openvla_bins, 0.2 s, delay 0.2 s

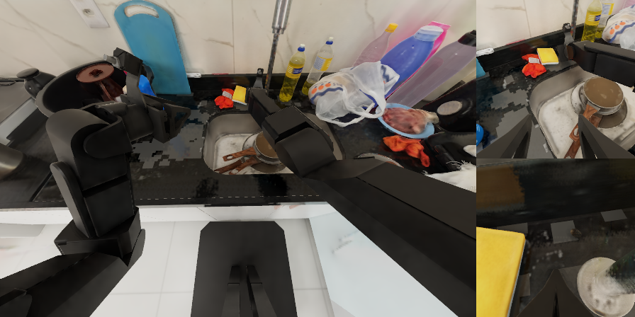R 93 -319 683, 10 -42 90, 99 14 -5, 0. L -142 -119 321, 45 -50 74, 87 43 -24, 45. Base. Camera 451, -1 -50 -87

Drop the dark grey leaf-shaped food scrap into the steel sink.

125 138 122 127 126 126 0 128 128 128 128 128 128 116 128 128 128
